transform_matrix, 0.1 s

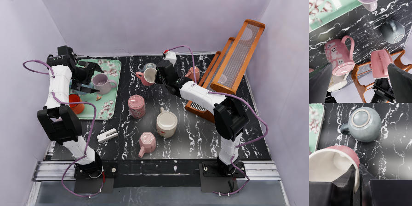R 447 7 173, 85 25 -47, 11 -94 -31, 8. L 385 303 208, 39 -24 -89, 87 -22 45, 89. Camera -179 20 953, 50 1 -86, 0 -100 -1
right matrix: 0.520 0.111 0.847 0.447 -0.210 -0.944 0.253 0.007 0.828 -0.310 -0.467 0.173; gripper: 0.008
left matrix: 0.304 0.868 0.393 0.385 0.944 -0.221 -0.244 0.303 -0.125 0.446 -0.886 0.208; gripper: 0.089

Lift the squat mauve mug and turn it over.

right matrix: 0.548 0.066 0.834 0.445 -0.185 -0.963 0.198 0.005 0.816 -0.263 -0.515 0.192; gripper: 0.000
left matrix: 0.124 0.956 0.264 0.341 0.991 -0.135 0.025 0.345 0.060 0.259 -0.964 0.189
